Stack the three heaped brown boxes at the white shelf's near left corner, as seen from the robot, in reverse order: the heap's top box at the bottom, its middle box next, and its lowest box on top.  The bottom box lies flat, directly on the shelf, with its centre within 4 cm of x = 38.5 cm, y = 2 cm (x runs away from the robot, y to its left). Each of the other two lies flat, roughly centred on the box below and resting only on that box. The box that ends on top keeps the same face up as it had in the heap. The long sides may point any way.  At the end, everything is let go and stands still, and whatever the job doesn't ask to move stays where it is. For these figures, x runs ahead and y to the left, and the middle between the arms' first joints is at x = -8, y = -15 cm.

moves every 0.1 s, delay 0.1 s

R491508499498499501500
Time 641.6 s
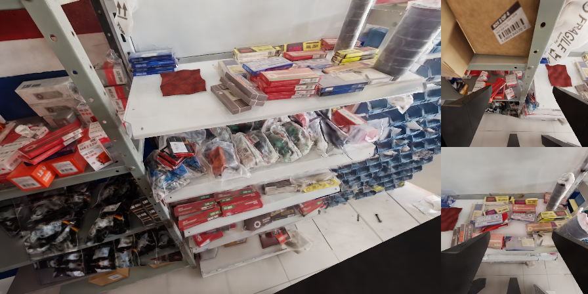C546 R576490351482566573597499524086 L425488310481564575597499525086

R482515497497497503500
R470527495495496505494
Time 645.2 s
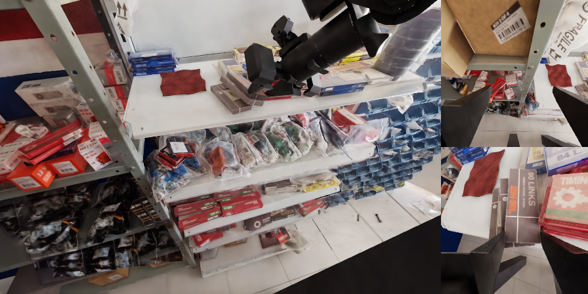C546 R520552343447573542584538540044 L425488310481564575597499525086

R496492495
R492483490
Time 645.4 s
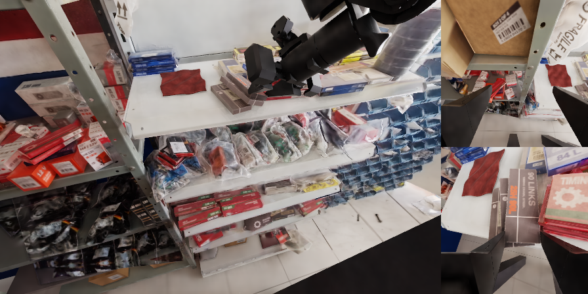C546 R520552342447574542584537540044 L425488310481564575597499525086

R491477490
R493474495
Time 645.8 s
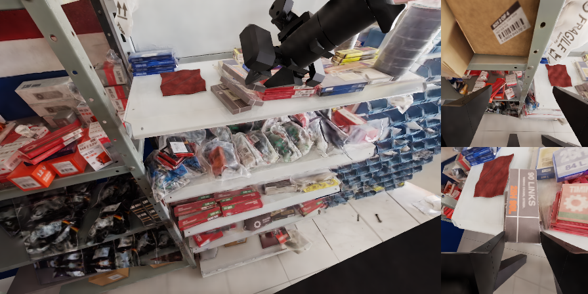C546 R517544339447574541584537541044 L425488310481564575597499525086

hold
hold
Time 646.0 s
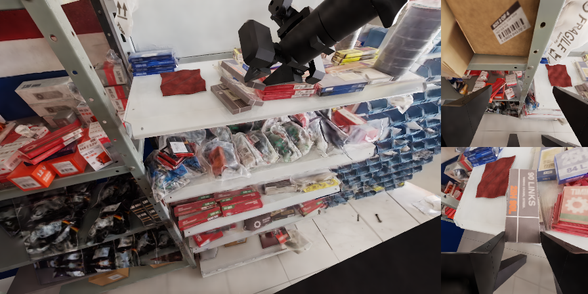C546 R517543339447574542584537541044 L425488310481564575597499525086

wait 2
R491500499501499499490
R481501497503497497490
R467502494505493494490
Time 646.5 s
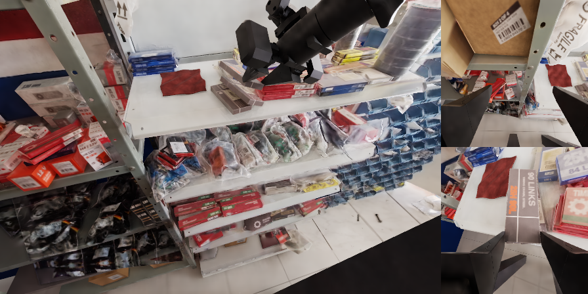C546 R514544339448574542583535542044 L425488310481564575597499525086

R459503492506491492490
R452503491508490490490
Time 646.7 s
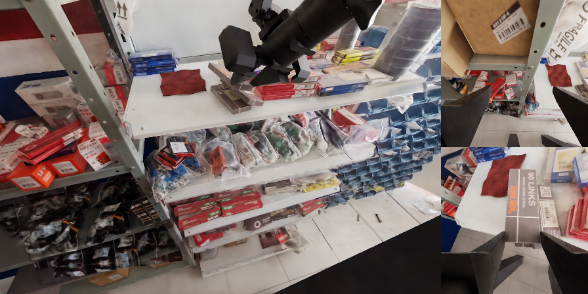C546 R506544337449575541582529549044 L425488310481564575597499525086

R450503491509490490490
R449503491509490490490
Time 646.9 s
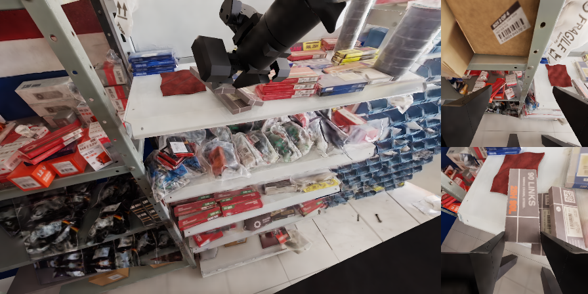C546 R493546335452576543579517559044 L425488310481564575597499525086

R449504491508489490490
R449504490508489489490
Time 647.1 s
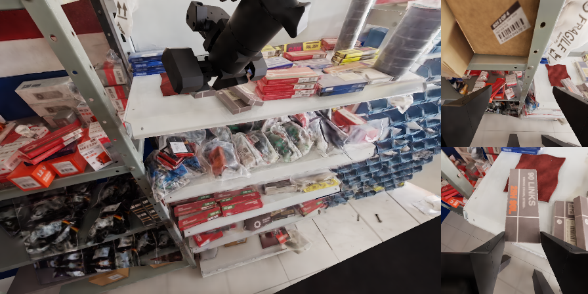C546 R483547333454577543575509566044 L425488310481564575597499525086

R449504490508489489490
R458511494507492492490
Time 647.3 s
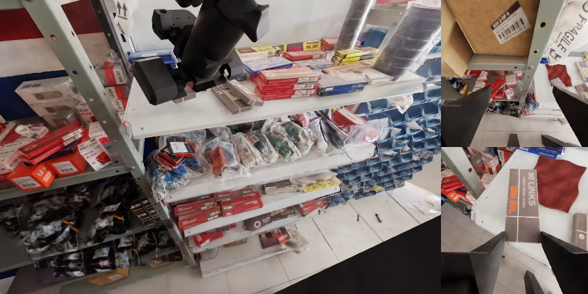C546 R475548331456578544571501570044 L425488310481564575597499525086

R466519498505494494490
R480521502502497497490
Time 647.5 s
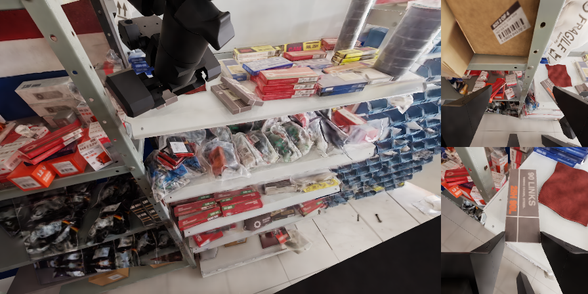C546 R468552331457578545568496574044 L425488310481564575597499525086

R490519502
R497511502
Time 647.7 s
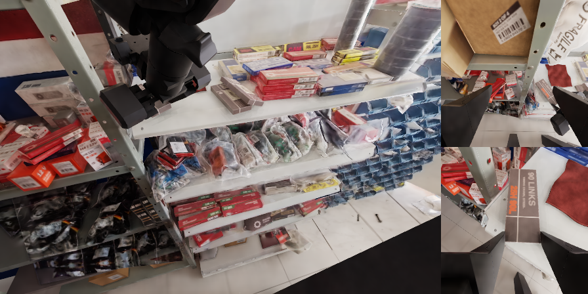C546 R466556331457579544567495574044 L425488310481564575597499525086

R499506501
R500500501501500500518
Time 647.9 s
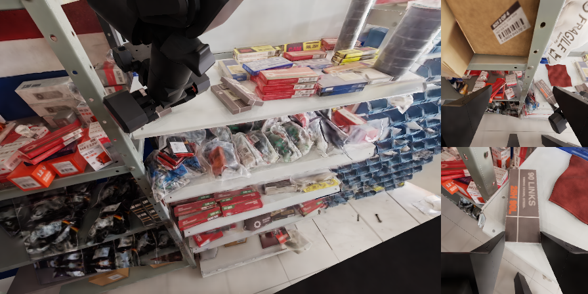C546 R465557331457579544567495574044 L425488310481564575597499525086

R500501499500500500519
R500501500500500500518
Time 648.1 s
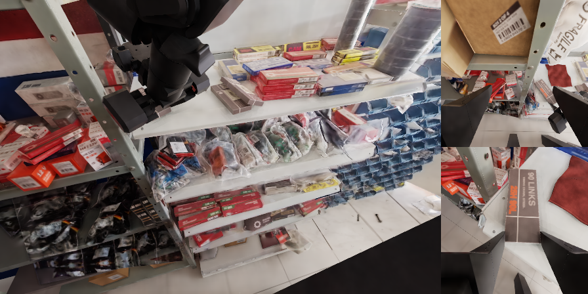C546 R465556331457578545567495574061 L425488310481564575597499525086

hold
hold
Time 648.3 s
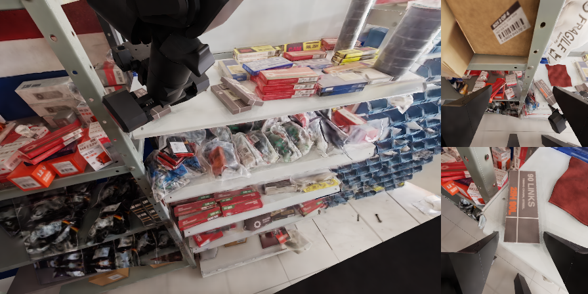C546 R465556331457578545567495574061 L425488310481564575597499525086

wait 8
R504491496
R508481492
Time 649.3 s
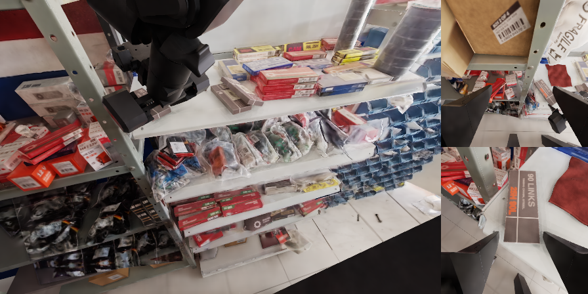C546 R466556331457578545567495574061 L425488310481564575597499525086

R523478493498502502500
R536480497496504504500
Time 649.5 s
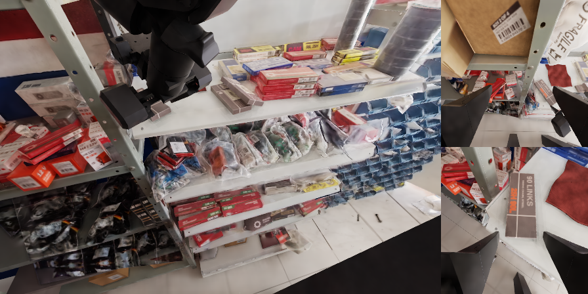C546 R469550329456578544567496574061 L425488310481564575597499525086

R549488505494506507500
R554494510493507509500
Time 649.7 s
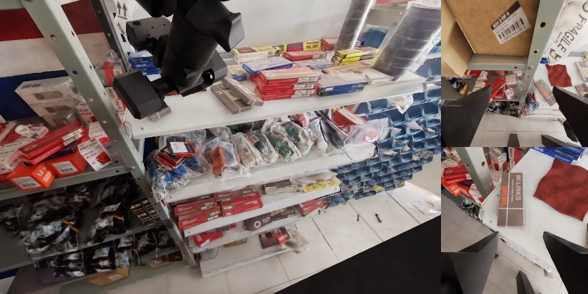C546 R481547330454578543571504570061 L425488310481564575597499525086

R557498512492508509500
R556499511492508509500
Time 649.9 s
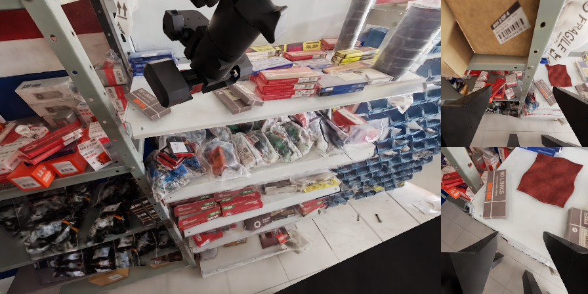C546 R490547333452577542574510566061 L425488310481564575597499525086

R556498510492508509500
R556498511493507509500
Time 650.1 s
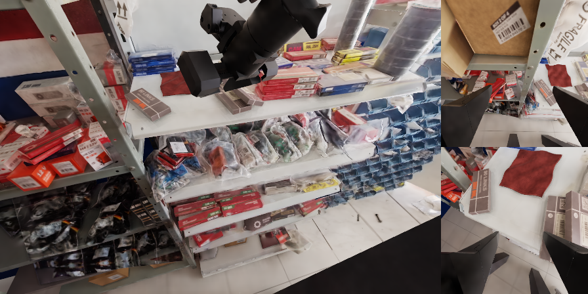C546 R504546335449576540578520560061 L425488310481564575597499525086

R552498510493507508500
R546498509494506508500
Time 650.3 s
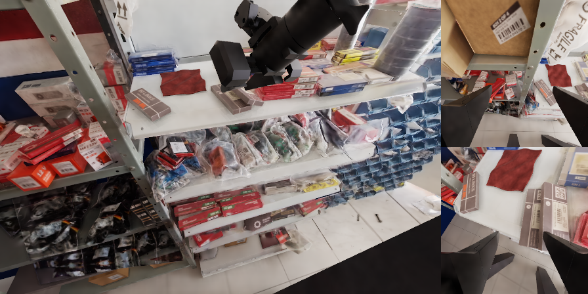C546 R512546337448576539579526555061 L425488310481564575597499525086

R533499506495504506500
R523498505497503505500
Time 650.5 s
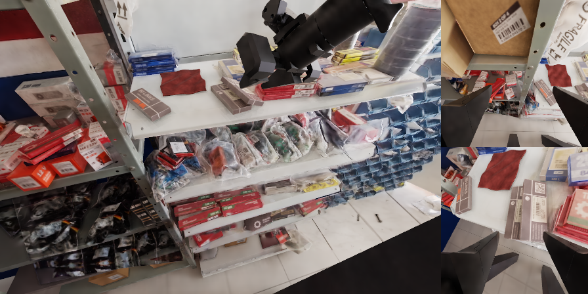C546 R520545339445574538580533551061 L425488310481564575597499525086

R510499501498501502500
R504500500
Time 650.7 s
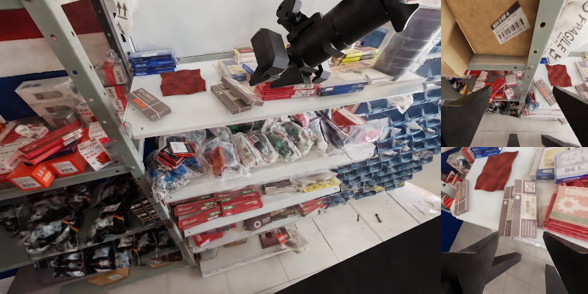C546 R522545339445574538580534550061 L425488310481564575597499525086

hold
hold
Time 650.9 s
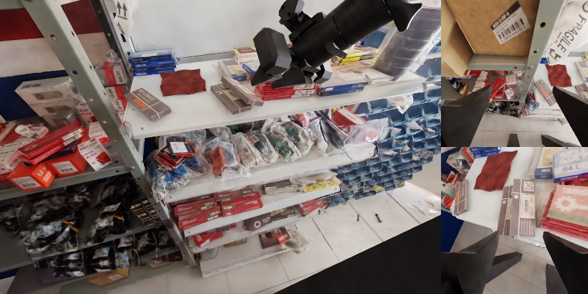C546 R522545339445574538580534550061 L425488310481564575597499525086

hold
R497511503500504501500
R494522506499507501500
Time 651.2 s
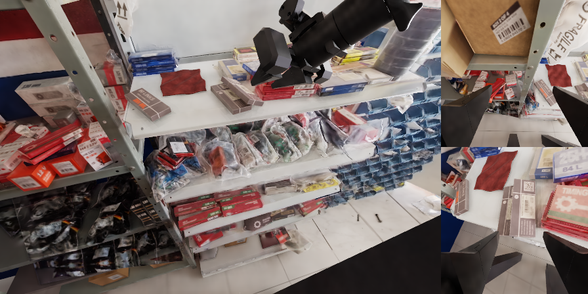C546 R521547339445574539581534548061 L425488310481564575597499525086

R492525507499506501500
R491521505
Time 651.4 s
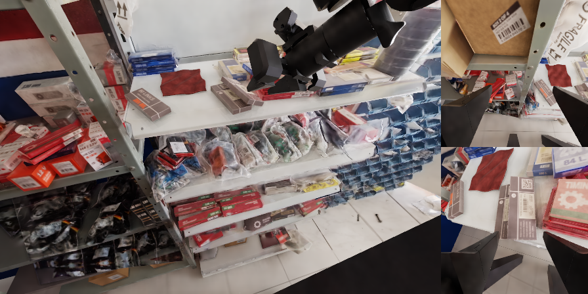C546 R520552341447574541582535544061 L425488310481564575597499525086

R493513503
R496505501
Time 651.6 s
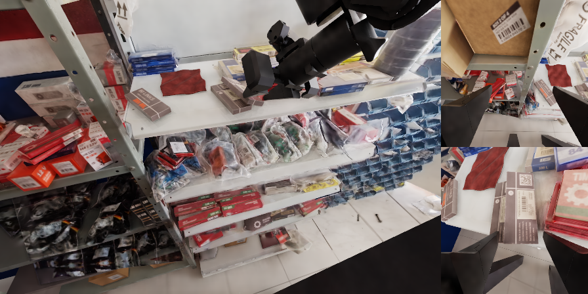C546 R518555341446574541582535545061 L425488310481564575597499525086

R499501500500500500460
R500500500500500500460
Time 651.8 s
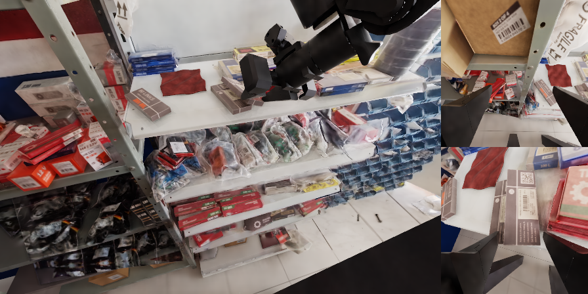C546 R518555341446574541582535545046 L425488310481564575597499525086

R500501500499500500460
R500500501500500500460
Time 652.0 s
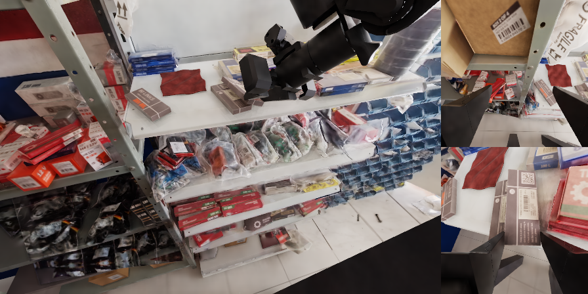C546 R518555341446574541582535545044 L425488310481564575597499525086

R500501500500500500460
R500500500500500500460
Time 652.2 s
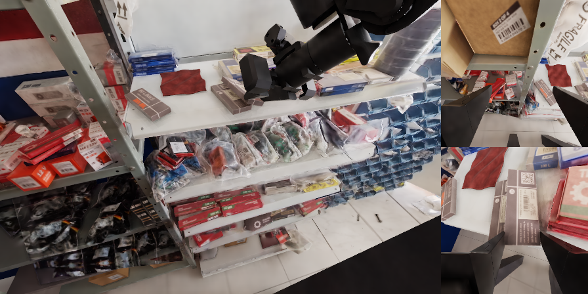C546 R518555341446574541582535545044 L425488310481564575597499525086

R499491497
R496480495
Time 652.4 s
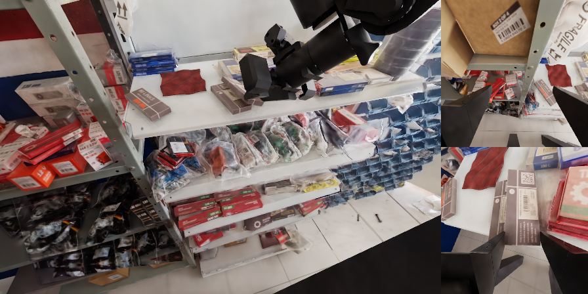C546 R518554341447574540582535545044 L425488310481564575597499525086

R492476494
R490478495
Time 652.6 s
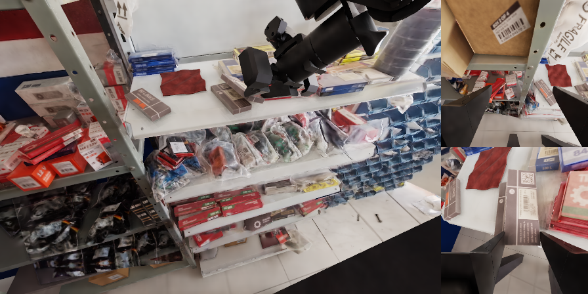C546 R516549339447575540582535545043 L425488310481564575597499525086

R494488498
R497495500
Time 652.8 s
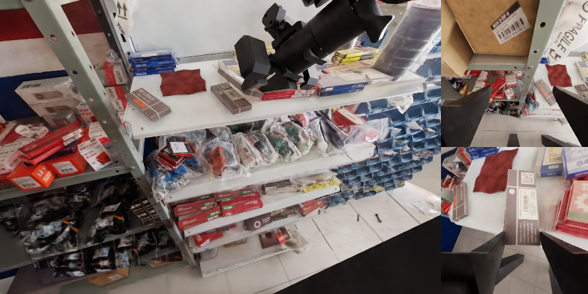C546 R515547339447575540582535545043 L425488310481564575597499525086

R500498501
R500498501
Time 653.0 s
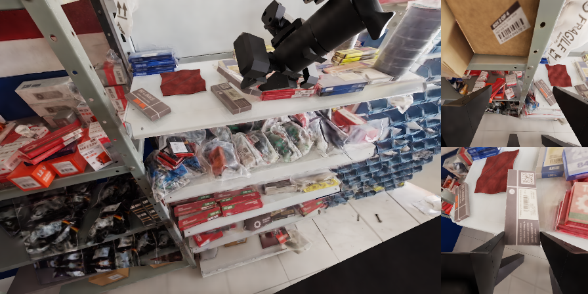C546 R516547339447575540583535545043 L425488310481564575597499525086

R499498501
R499498501
hold
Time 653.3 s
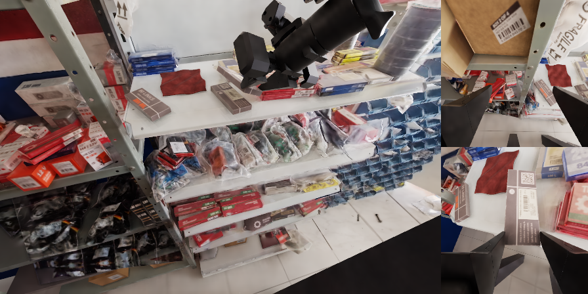C546 R515546339447574541582535545043 L425488310481564575597499525086

hold
hold
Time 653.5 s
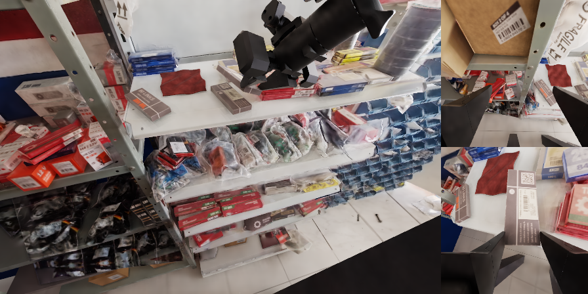C546 R515546339447574541582534545043 L425488310481564575597499525086

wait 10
R489500498502498498490
R478499496504497496490
R462500493506494492490
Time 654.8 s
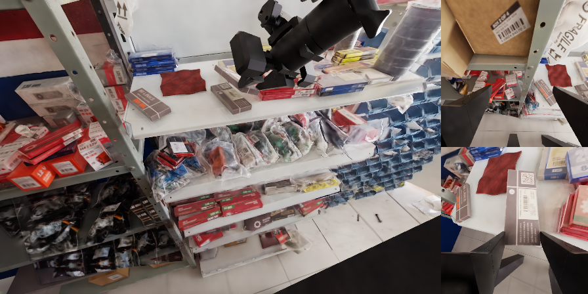C546 R511546338447574541582532548043 L425488310481564575597499525086

R452501492508492489490
R445500491509491488490
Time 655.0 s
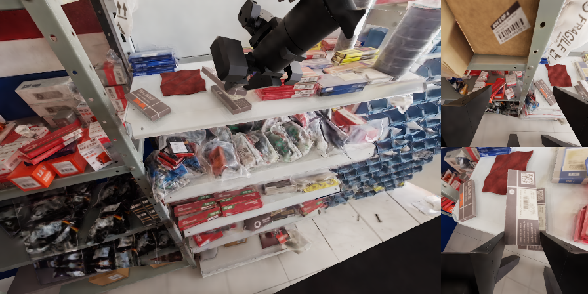C546 R501546336450576542581523554043 L425488310481564575597499525086

R444500491510490488490
R443499491510490488490
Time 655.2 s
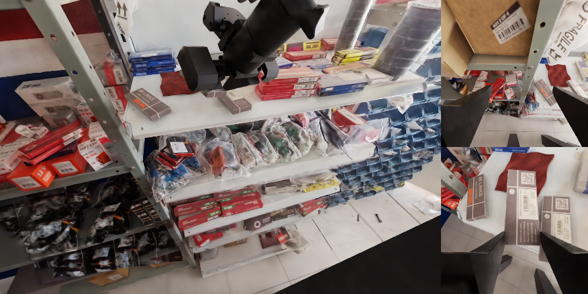C546 R490546335454577544578512561043 L425488310481564575597499525086

R442500490510490488490
R447505492509492489490
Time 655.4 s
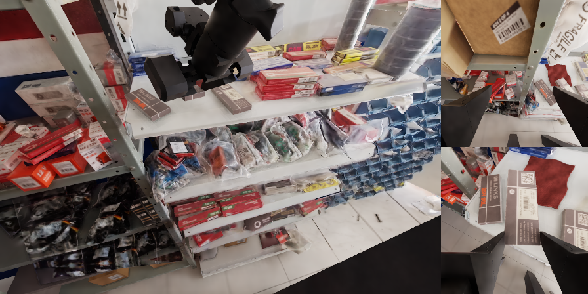C546 R476547332457577547573499569043 L425488310481564575597499525086

R452510495508493490490
R469517500504496494490
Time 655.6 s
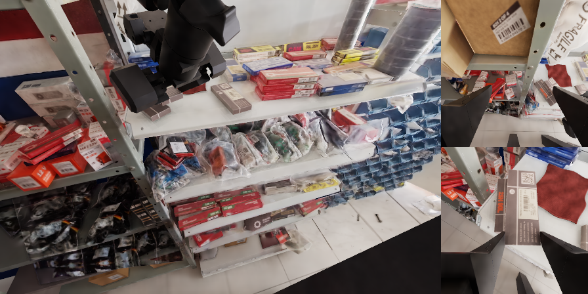C546 R467549331460578548569491572043 L425488310481564575597499525086

R484519502502498498490
R496515504
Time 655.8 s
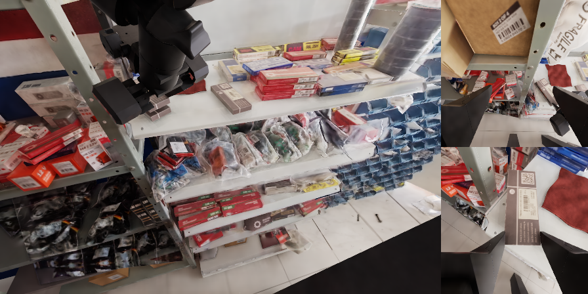C546 R465553331460578548568490572043 L425488310481564575597499525086

R498506502
R499502500500500500519
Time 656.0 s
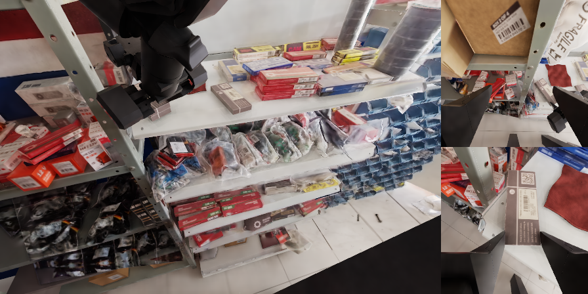C546 R464554332460577549569490572044 L425488310481564575597499525086

R500501500500500500519
R501502500500500500518
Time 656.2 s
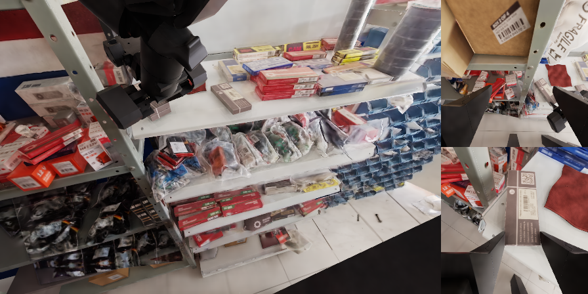C546 R464553332459577549569490572061 L425488310481564575597499525086

R501502500
R501502500
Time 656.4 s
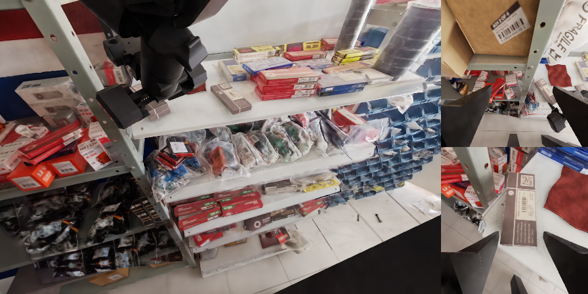C546 R464554332460577549569490572061 L425488310481564575597499525086

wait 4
R501502501
hold
hold
hold
